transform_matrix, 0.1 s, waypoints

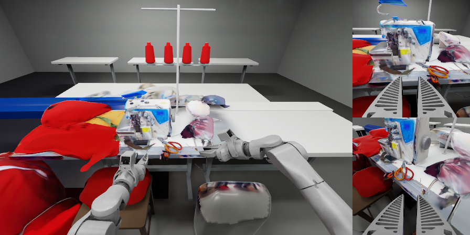R 589 -136 87, 55 56 -61, 71 -70 0, 31. L 539 185 107, 93 -5 -38, -5 -100 0, 39. Base. Camera 48 24 651, 84 -2 -54, -1 -100 1
right matrix: 0.435 0.709 0.555 0.589 0.435 -0.705 0.561 -0.136 0.789 -0.003 -0.615 0.087; gripper: 0.031
left matrix: 0.376 -0.051 0.925 0.539 -0.021 -0.999 -0.047 0.185 0.926 -0.002 -0.377 0.107; gripper: 0.039
base: 0.000 0.000 0.000

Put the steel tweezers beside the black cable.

right matrix: 0.436 0.706 0.559 0.589 0.434 -0.709 0.556 -0.131 0.788 0.000 -0.615 0.082
left matrix: 0.391 -0.051 0.919 0.539 -0.019 -0.999 -0.047 0.185 0.920 0.001 -0.391 0.107; gripper: 0.038
base: -0.001 0.000 0.000
